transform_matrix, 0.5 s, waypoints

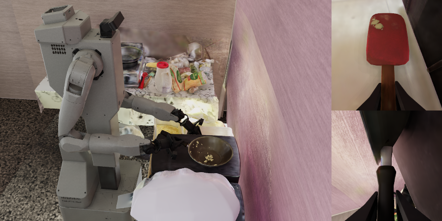R 503 -155 306, 86 48 -17, -24 9 -97, 22. L 624 62 169, 73 -15 -66, -20 -98 0, 17. Camera 528 -1548 1473, -7 82 -56, 100 8 0
right matrix: 0.448 -0.236 0.862 0.503 -0.874 0.085 0.478 -0.155 -0.187 -0.968 -0.168 0.306; gripper: 0.022
left matrix: 0.649 -0.203 0.734 0.624 -0.132 -0.979 -0.155 0.062 0.750 0.004 -0.662 0.169; gripper: 0.017

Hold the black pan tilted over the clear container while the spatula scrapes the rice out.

right matrix: 0.453 -0.241 0.858 0.502 -0.872 0.081 0.483 -0.155 -0.186 -0.967 -0.174 0.317; gripper: 0.000
left matrix: 0.608 -0.318 0.727 0.620 -0.266 -0.945 -0.191 0.079 0.748 -0.077 -0.659 0.203; gripper: 0.000
